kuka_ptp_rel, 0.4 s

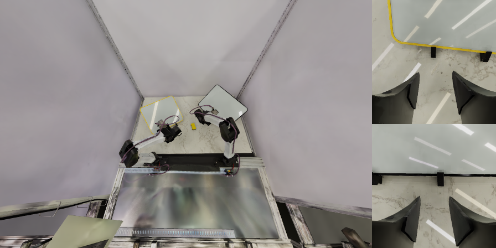R joints 32 113 79 -49 54 86, 386 -191 69, 50 -62 -60, -81 -58 -8, 46. L joints -48 72 46 -54 -57 -83, 236 226 119, 68 49 -55, 62 -79 6, 55. Camera -165 16 949, 50 2 -86, 1 -100 -2

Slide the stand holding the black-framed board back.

R: PTP_REL {A1 0.74, A2 4.53, A3 4.92, A4 -5.00, A5 0.62, A6 3.57}
R: GRIP(45.9)
L: GRIP(55.0)
